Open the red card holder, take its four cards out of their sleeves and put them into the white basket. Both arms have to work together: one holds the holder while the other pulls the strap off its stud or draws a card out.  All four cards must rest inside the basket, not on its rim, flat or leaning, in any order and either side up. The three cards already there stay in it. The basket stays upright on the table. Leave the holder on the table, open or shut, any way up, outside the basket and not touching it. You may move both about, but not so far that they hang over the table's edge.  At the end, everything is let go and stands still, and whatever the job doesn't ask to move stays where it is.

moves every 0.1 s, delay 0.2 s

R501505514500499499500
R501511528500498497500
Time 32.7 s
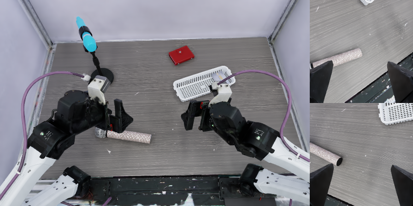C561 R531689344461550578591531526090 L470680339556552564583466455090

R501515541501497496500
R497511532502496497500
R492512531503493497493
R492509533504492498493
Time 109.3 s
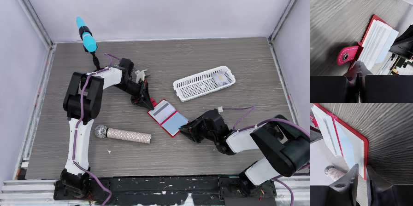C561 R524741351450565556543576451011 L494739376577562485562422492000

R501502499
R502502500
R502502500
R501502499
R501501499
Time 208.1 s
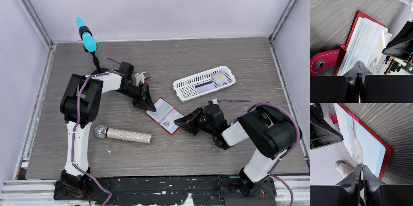C561 R518737358437553556538585463002 L497738373580559489559419497000

R506487499493500491499 L497504501
R506499498494500491499 L497503501
R506508497495500492499 L498503501
R506508498497501494499 L497503501
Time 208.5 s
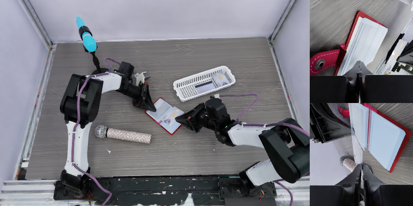C561 R519728357438557554541582461002 L497738374580559489559419497000

R503502502499501496499 L497503501
R502499504501501497499 L497504501
R501498504 L497504501
R501496505 L497504501
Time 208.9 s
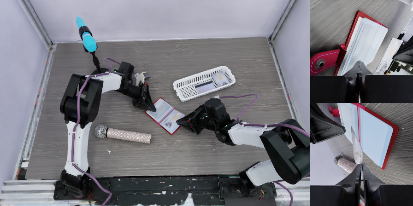C561 R520731355440562551544579457002 L497738374580559489559419497000

R501496505 L497503501
R501496504 L497504501
R500496502 L497504501
R499497502 L497504501
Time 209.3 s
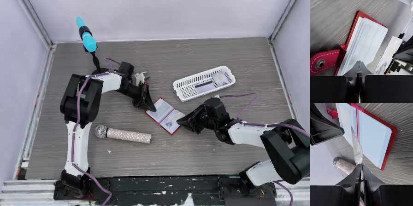C561 R521731356442563551546578457002 L497738374580559489559419497000

R499498501 L497504501
L497503501
L497503501
L497504501
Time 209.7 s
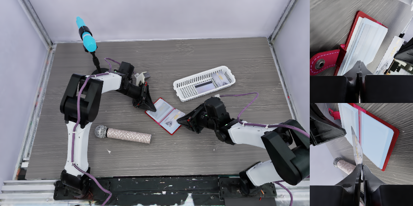C561 R521730356442562552546578458002 L497738374580559489559419497000

R504488508498504499499 L498498501
R508476517495508497499 L499493500
R510469521494510496499 L500489500
R516473526492513496499 L500487500
R523489525488513494499 L500484499
R526502523484514493499 L500482498
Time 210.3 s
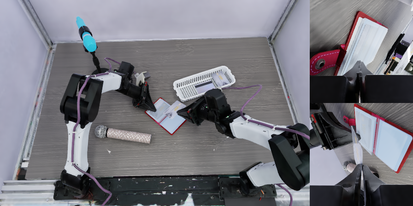C561 R521720363445561557544579457002 L497738374580560489560420497000

R527507527484514493499 L500482498
R525510528484513493499 L501482497
R524511527485513493499 L501482497
R525513530485513493499 L501481497
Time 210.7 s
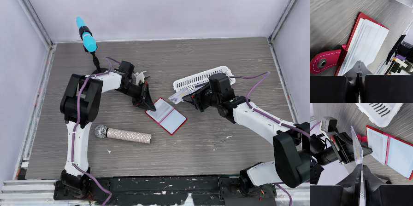C561 R527713374455567559540575447002 L496738374579561490561421497000

R523513529486513494499 L501481497
R522515527486513495499 L501482497
R518516517488510496499 L502482496
R515519511489509496499 L504482495499501496500
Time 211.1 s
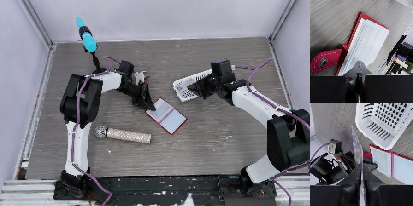C561 R533712387465573559537568437002 L496738375577563491563422497000

R513521508490508497499 L506481495499501495500
R512522509490508497499 L506483496499501494500
R511521509491507497499 L506487496499501494500
R510519507492507498499 L505492496498501495500
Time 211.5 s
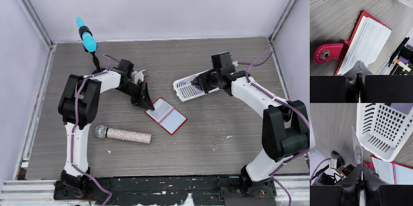C561 R536714392472578556535563431002 L495736375575565492565424496000

R508516505493506498499 L504496496497501496500
R508516504494506498499 L502499497498500497500
R508516505494505498499
R508516505494505498499
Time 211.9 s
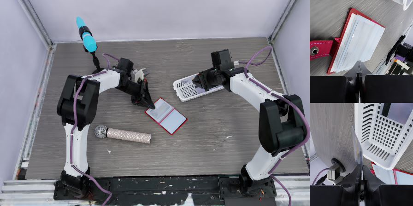C561 R538716395476580555533560427002 L496734374578563492562422496000

R507516503494505499499 L500503499
R505514501494504499499 L500503500
R504513498494503499499 L500503500
R504512497495503499499 L500502501
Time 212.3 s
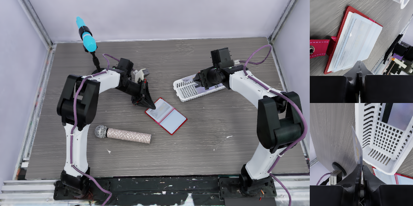C561 R539717398478581555531559426002 L496733374579561491561421497000

R504512497495503499499 L499502501
R504513496495503499499
R503512496495502499499
R502509497497502500499
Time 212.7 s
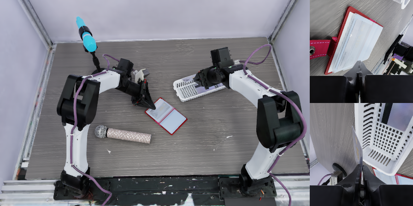C561 R540718398479581554531558425001 L496733374579561491561421497000

R502504498
R501501499
R500500499
hold
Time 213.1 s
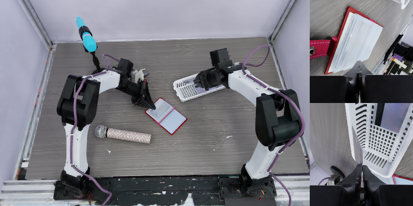C561 R540720397480583552529555422001 L496733374579561491561421497000

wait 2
R501515496
R502530493
R502530493
R500522499
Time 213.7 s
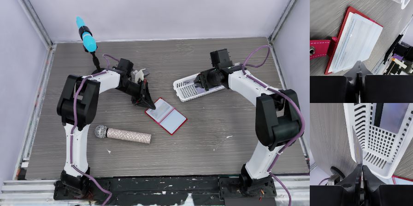C561 R541722396480584551529555422001 L496733374579561491561421497000

R498511507503499501499
R498509509503499501499
R499513506
R499512503501499500517
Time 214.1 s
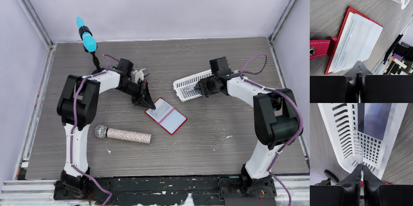C561 R541729394481584551529554421001 L496733374579561491561421497000

R499509501501499500517
R499504501501499500515
R499502502
R499502501
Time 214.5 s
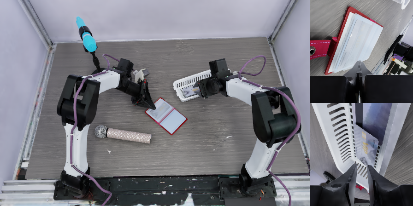C561 R541732395480584551529555421017 L496733374579561491561421497000

R499503501
R499503501
R501496496
R503489491
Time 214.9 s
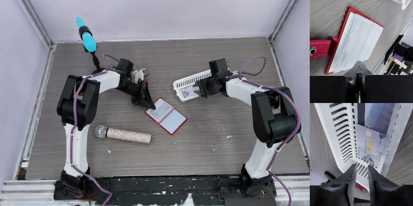C561 R541732395480583552529556422017 L496733374578561492561421497000

R505475486
R506460482
R506450481
R497459472503495502500 L497501502
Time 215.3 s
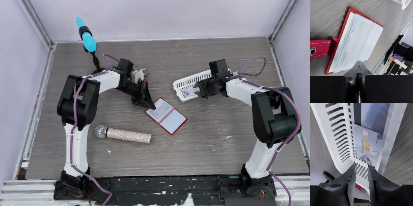C561 R542731394481584551529554421017 L496734374578561492561421497000

R488473464504490503500 L494501503500499500500
R480486456504486504500 L491501505
R482493464502488503500 L492501505
R476494468505486504496 L490501506500498500500
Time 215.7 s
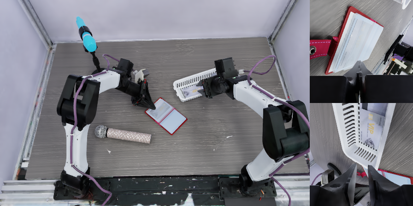C561 R543721387479582554530557424017 L496734374578561491562421497000

R474494470508485506500 L490502506
R471499462509483506500 L489502507501498500500
R474495470508486506500 L491502506
R473494474510486507500 L491504506
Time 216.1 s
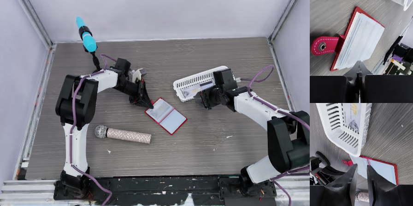C561 R539724376473581551537558428014 L493734375578562493562421499000

R473496475511485507500 L492507506
R473502469510484507500 L492508506
R475499473509486507500 L493509506
R477498482509487507500 L496507505
